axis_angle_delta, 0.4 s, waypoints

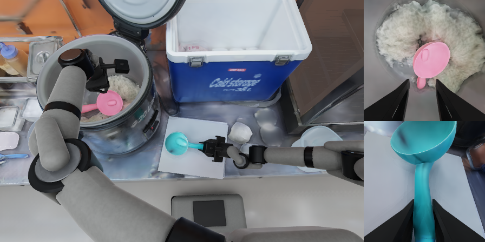R 347 82 40, 33 76 -56, 93 -19 31, 25. L 514 437 265, 7 2 -100, -97 -23 -8, 39. Camera 94 183 900, 40 -2 -92, -4 -100 1

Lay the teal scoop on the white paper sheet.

right position: 0.1 -0.1 0.0; rotation: -0.83 -0.06 -0.55 0.6; gripper: 1.5
left position: -0.3 0.6 -0.1; rotation: 0.19 -0.08 0.98 1.6; gripper: 3.9
